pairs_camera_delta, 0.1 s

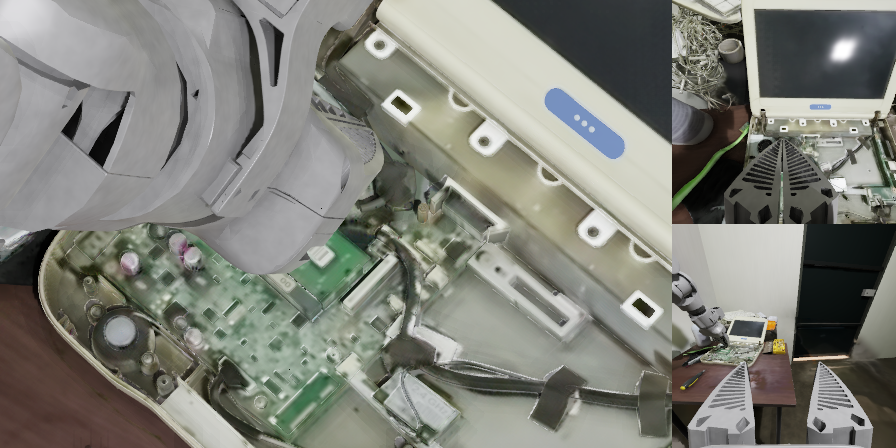R 46 354 494, 57 -57 59, 80 54 -26, 119. L 4 -33 840, 30 2 95, 74 62 -24, 0. Camera 804, -1 -38 -93

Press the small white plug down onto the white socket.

L: position x=-2 y=+0 z=-3 rotation rx=-0.1 ry=+0.2 rz=-0.6 grip=+1
